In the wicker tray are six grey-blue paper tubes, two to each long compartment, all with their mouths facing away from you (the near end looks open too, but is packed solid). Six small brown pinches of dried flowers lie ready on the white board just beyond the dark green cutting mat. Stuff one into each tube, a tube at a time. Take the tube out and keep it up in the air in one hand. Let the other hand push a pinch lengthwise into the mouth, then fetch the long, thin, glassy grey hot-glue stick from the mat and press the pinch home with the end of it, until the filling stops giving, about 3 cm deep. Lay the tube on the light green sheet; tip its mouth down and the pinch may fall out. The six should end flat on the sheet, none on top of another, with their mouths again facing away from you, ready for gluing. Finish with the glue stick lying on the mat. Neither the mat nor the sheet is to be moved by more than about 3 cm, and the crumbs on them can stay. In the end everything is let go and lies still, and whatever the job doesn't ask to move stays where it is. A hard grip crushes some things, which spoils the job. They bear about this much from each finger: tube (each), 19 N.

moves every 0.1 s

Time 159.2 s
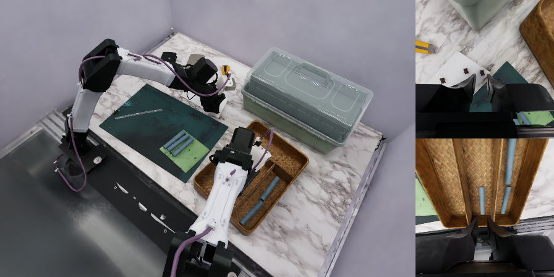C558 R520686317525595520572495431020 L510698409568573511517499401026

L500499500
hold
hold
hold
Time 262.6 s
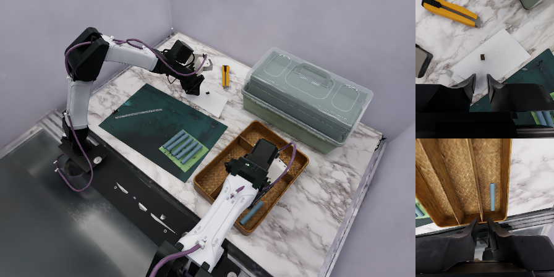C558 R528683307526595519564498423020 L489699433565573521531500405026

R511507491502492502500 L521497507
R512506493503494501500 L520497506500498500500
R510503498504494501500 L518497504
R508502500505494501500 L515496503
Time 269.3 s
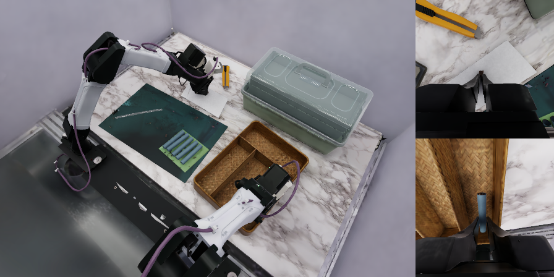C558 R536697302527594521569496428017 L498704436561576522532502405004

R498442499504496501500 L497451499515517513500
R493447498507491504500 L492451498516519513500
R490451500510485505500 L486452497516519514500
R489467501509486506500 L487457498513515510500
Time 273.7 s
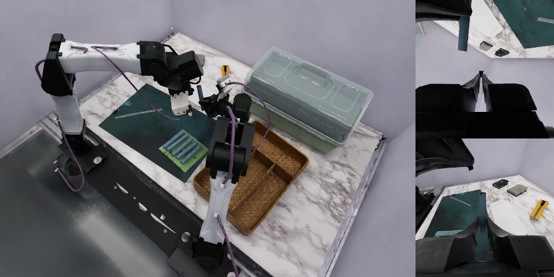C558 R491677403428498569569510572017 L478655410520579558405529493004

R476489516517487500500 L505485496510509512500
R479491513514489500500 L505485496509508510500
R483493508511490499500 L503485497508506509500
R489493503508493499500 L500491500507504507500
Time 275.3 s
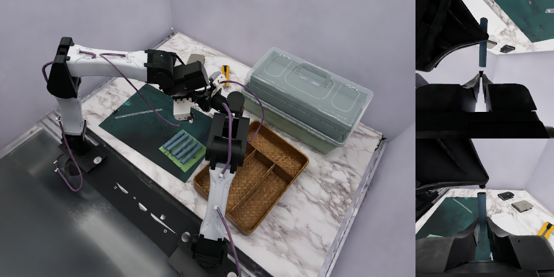C558 R484675407419489558558498581017 L482657407519575563403522503004

L495498501502501504500
L495499501501501503500
L496500500
L498500500
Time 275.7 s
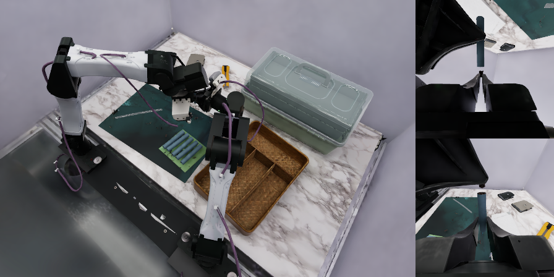C558 R484675407419489558558498581017 L481657408517575564402519504004

L499498500
L500497500
L500497500
L500497500
L500497500
L500497500
L500497500
L500497500
L500497500
L500497500
L500497500
L500497500
L500498500
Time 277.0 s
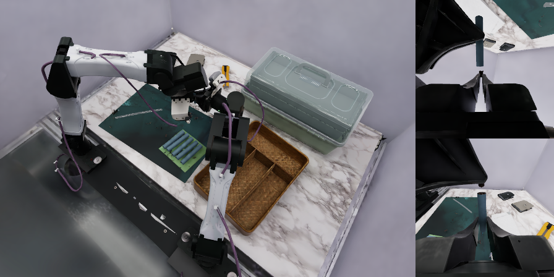C558 R484675407419489558558498581017 L481657408517575564402519504004

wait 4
L503501499
L504502499
L505504498
L505506498
L505508498
L506510498
L506512498
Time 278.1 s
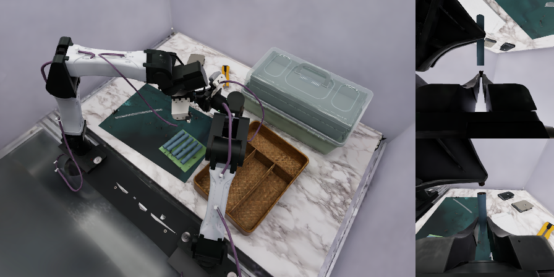C558 R484675407419489558558498581017 L481656408518575564402520504004

L505514497
L505516497
L504517497
L504515497
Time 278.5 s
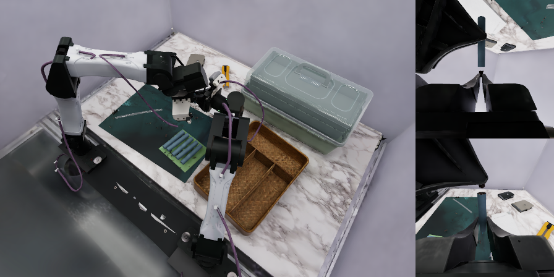C558 R484675407419489558559498581017 L482657407519574564402521505004

L504515498
L503514498
L503514498
L503513498
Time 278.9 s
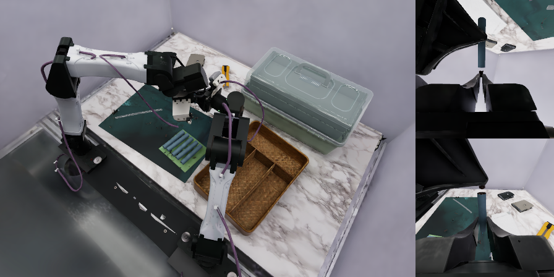C558 R484675407419489558559498581017 L482657407519574564402521505004

L503513498
L503512498
L502512498
L501509499
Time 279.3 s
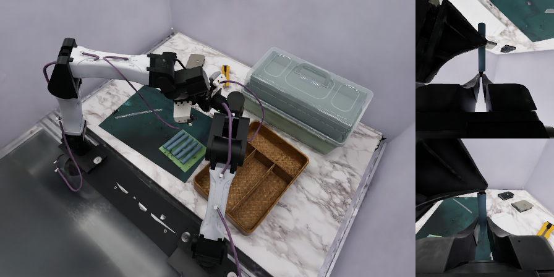C558 R484675407419489558559498581017 L483660407518575564402520505004

L500504500
hold
hold
hold
L499495501500500501524
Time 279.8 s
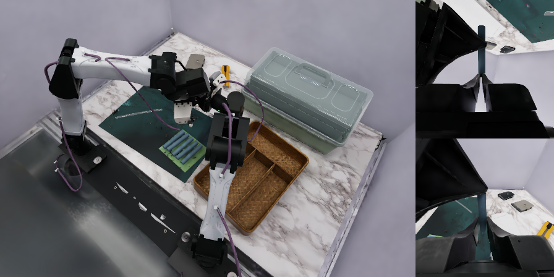C558 R484675407419489558559498581017 L483661407518575564402519505006

L498491501500500501524
L496484502500500501520
L496477503
L496470503
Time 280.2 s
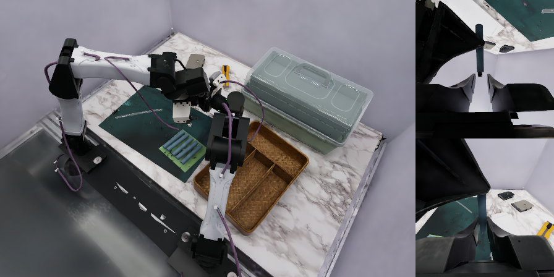C558 R484675407419489558559498581017 L482659407516575564402518504028

L496467504
L484469508497496495500
L472471512493492492500
L466482511488487488500
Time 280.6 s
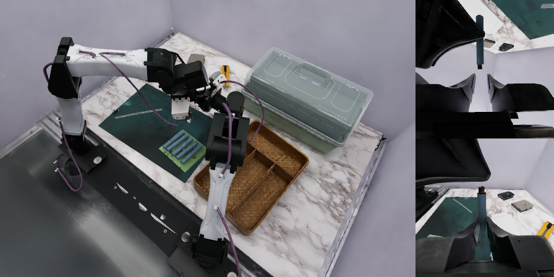C558 R484675407419489558559498581017 L480655408516576562402520501028

L463490510485484484500
L464502505484482483500
L468512501483482483500
L474514500482482481500
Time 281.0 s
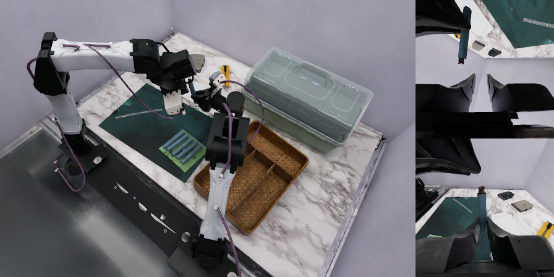C558 R484675407419489558559498581017 L469657410515582555406529481028

L476512501482481479500
L478509502483481477500
L479507502483481477500
L480508501483481477500
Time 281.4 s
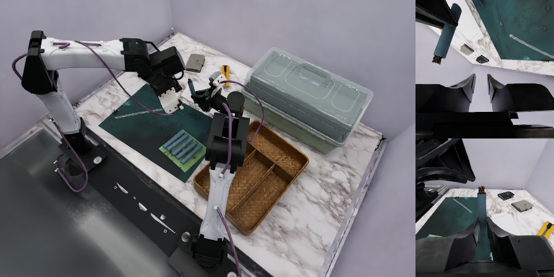C558 R484675407419489558559498581017 L460663411518588545417538459028

L482509501483481477500
L483510500483481477500
L484510500483481477500
L486510499483482476500
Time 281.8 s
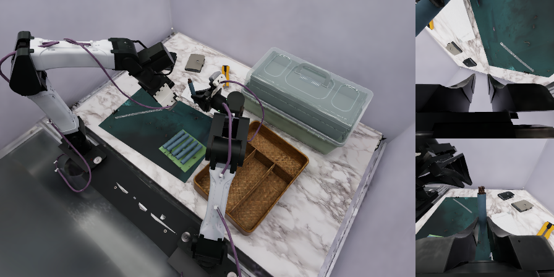C558 R484675407419489558559498581017 L452670412523591536433541438028

L488511499483482476500
L490512499484482476500
L492512499484482476500
L494512499484483476500
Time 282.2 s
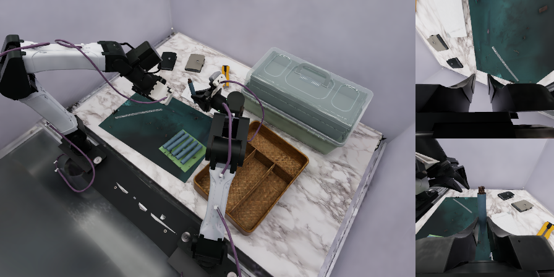C558 R484675407419489558559498581017 L445677412530591528453539421028

L495512498484483476500
L498512498484483476500
L500513498484483475500
L501513498485483475500
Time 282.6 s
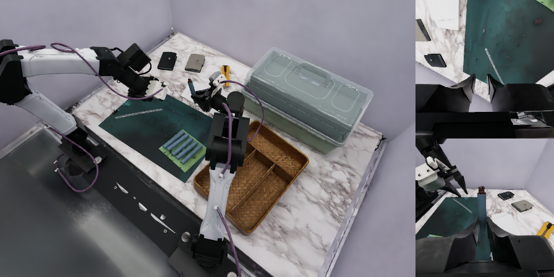C558 R484675407419489558559498581017 L439685411539590521476531408028

L502514499485483475500
L504512499486483475500
L505511501486484474500
L509502501491489479500
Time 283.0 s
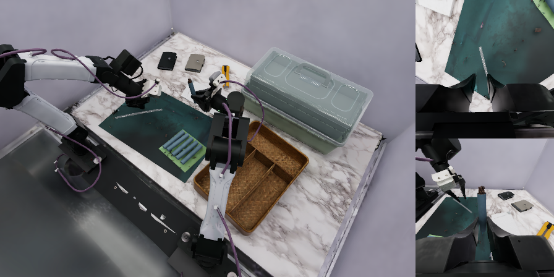C558 R484675407419489558559498581017 L434694410548587516498519402028

L510500502492490479500
L512497503493492480500
L508500503493491481500
L507497503495494484500
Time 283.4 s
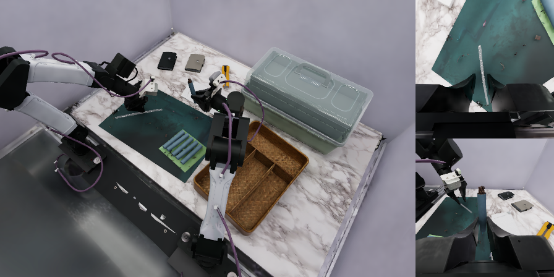C558 R484675407419489558559498581017 L433699409555582515512510401028

L510494503496495485500
L511493503497496486500
L509494504497496486500
L506496503497496487500
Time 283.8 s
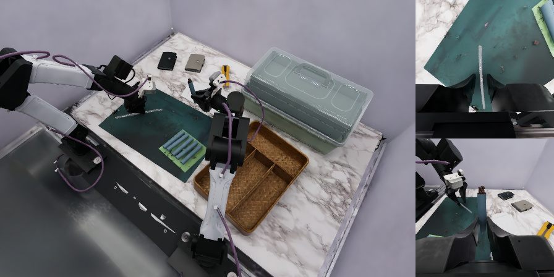C558 R484675407419489558559498581017 L433700409559579515518504402028

L506496503497496488500
L506496503497496488500
L508494503498498489500
L508493504499500490500
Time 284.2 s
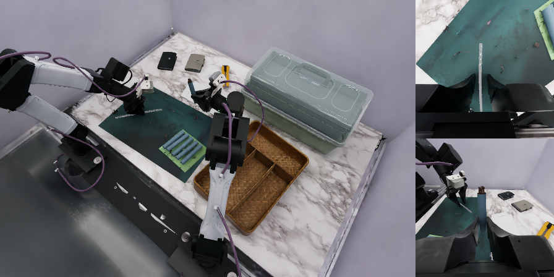C558 R484675407419489558559498581017 L432702409562577515524500403028

L509491503501501492500
L508491503501502493500
L507492502501502494500
L507492502501502494500
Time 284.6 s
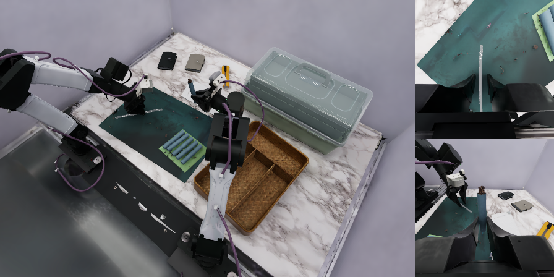C558 R484675407419489558559498581017 L433702409564575515524499403028

L506493502501501495500
L504494502501501496500
L503496501
L501497501
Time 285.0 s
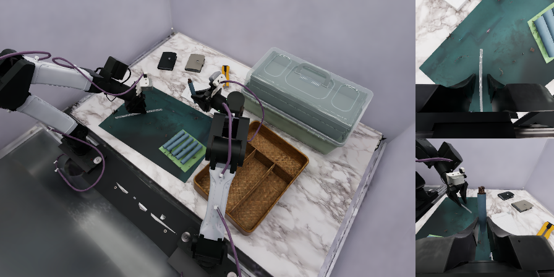C558 R484675407419489558559498581017 L434700410567573515523498403028

hold
hold
hold
hold
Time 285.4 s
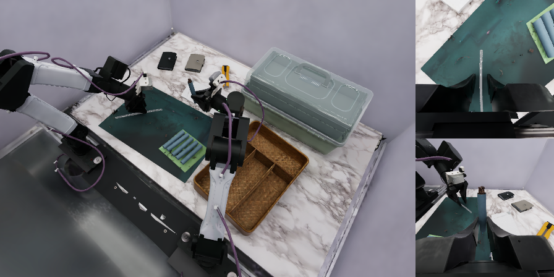C558 R484675407419489558559498581017 L434700410568572515523499403028

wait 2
L499506500
L499509501
L499512501
L499512503
L500513503500501501500
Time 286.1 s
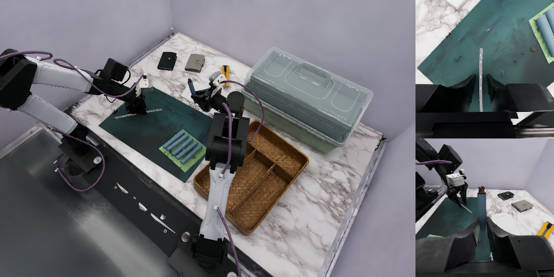C558 R484675407419489558559498581017 L434702410568572515523499403028

L500513503
L501512503
L501509502
L501505502
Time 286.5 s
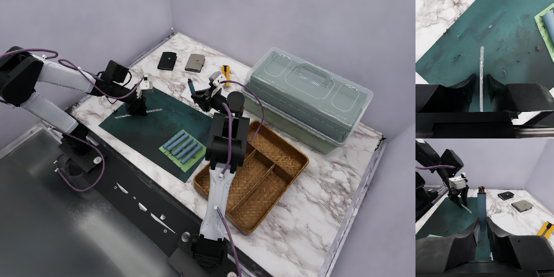C558 R484675407419489558559498581017 L434705410567573515524498403028

L501503501
L501503500
L501504500
L500504500
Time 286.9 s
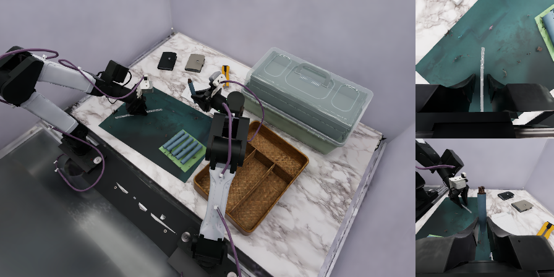C558 R484675407419489558559498581017 L434705411567572515524499403028

L500504499
L500502499
hold
hold
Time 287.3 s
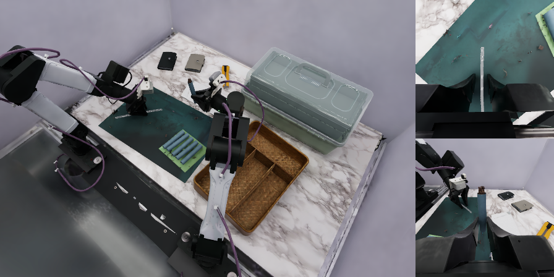C558 R484675407419489558559498581017 L434705411567572515522499403028

hold
L500500500499500500472
L500500500499500500472
L500500500499500500482
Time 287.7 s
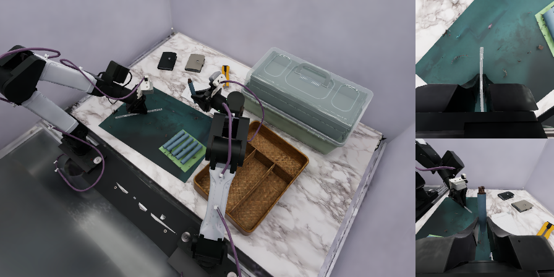C558 R484675407419489558559498581017 L434706411567572514522499402006

L500500500500500500495
L500500500500500500495
L500500500500500500495
L500492500
L500485500
L500472500504505504495
L500459502508509508495
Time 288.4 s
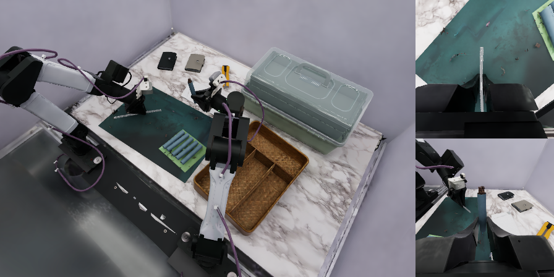C558 R484675407419489558559498581017 L433703410566574513520498402006

L503449505514513511495
L501450504517516514495
L498457498516517518495
L495463497516516520495
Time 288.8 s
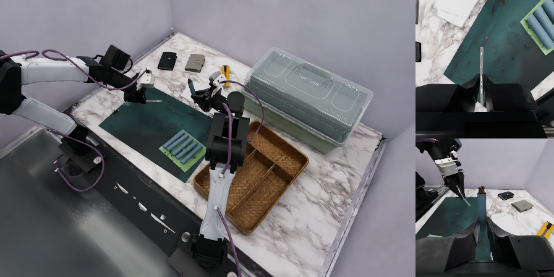C558 R484675407419489558559498581017 L436689411563577513504514401006

L496462498517516520495
L498461500518516520495
L501459502519516519495
L504459503519516519495
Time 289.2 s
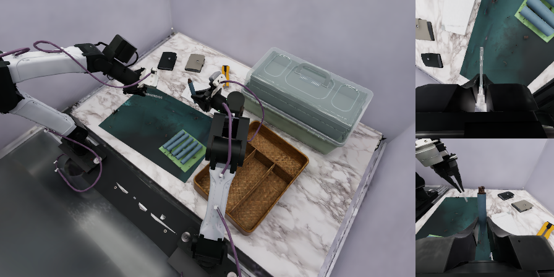C558 R484675407419489558559498581017 L439677411554583516483528406006

L506462504519515520495
L507465504519515521495
L507465504519515521495
L508463505520515520495
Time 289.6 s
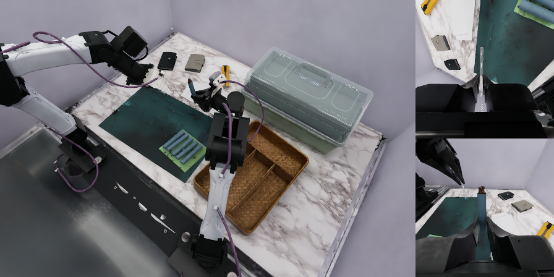C558 R484675407419489558559498581017 L445667411544587520462539416006

L508461506520515519495
L508460506520515519495
L508460506520515519495
L508460505520515519495
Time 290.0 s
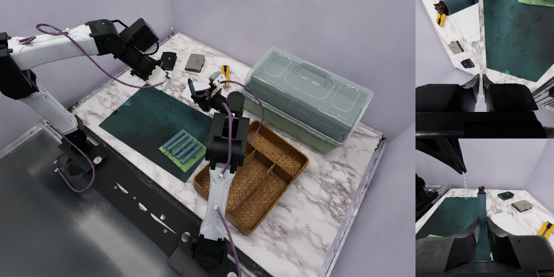C558 R484675407419489558559498581017 L452657412536589528443544431006

L508460505521516520495
L507459505521516520495
L507458505521516520495
L507458505521516520495
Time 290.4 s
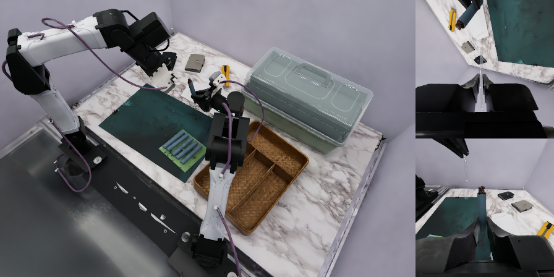C558 R484675407419489558559498581017 L459646412529589536426545450006

L508459505521516520495
L508461504521516520495
L510466502522516520495
L512470501522516520495
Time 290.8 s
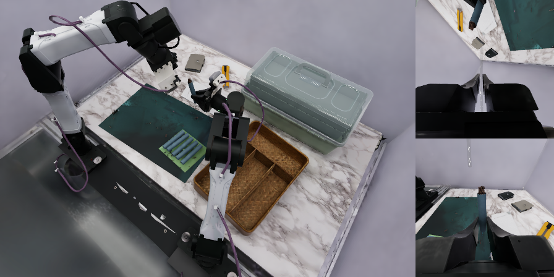C558 R484675407419489558559498581017 L466638412524586545413540470006

L516475498522517520495
L520478498522517519495
L521483497522516518495
L519486497521514516495
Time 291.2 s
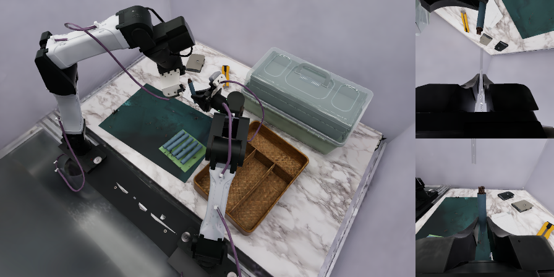C558 R484675407419489558559498581017 L474636410520582553405529492006

L515487497519511514495
L508485500515507509495
L502488502512503506495
L498491503510501503495
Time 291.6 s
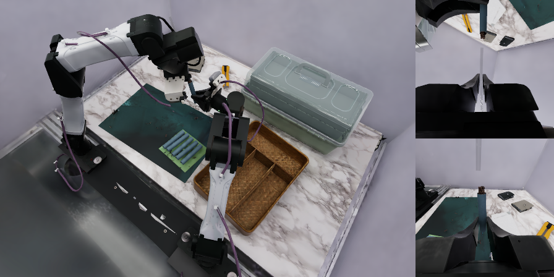C558 R484675407419489558559498581017 L479637409518579558402521503006

L497494502509500502495
L497497501508500502495
L497497500507500501495
L497495500507500500495
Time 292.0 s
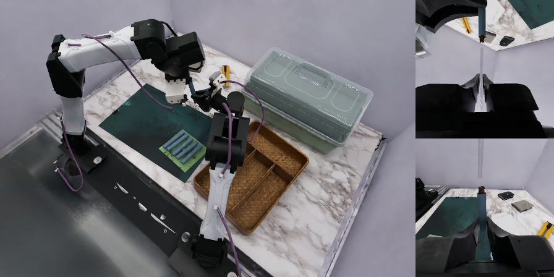C558 R484675407419489558559498581017 L479640409517579559402519503006

L497494500507499499495
L496491500507499499495
L496488499507499498495
L495486500507499498495
